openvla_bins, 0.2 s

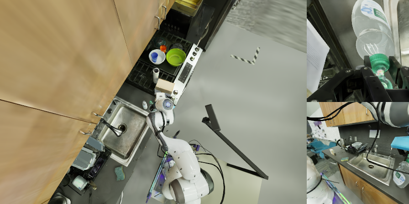R 3 21 1112, -24 2 97, -71 68 -19, 31. Camera 1466, 0 -27 -96

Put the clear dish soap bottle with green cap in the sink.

127 129 126 128 128 128 0
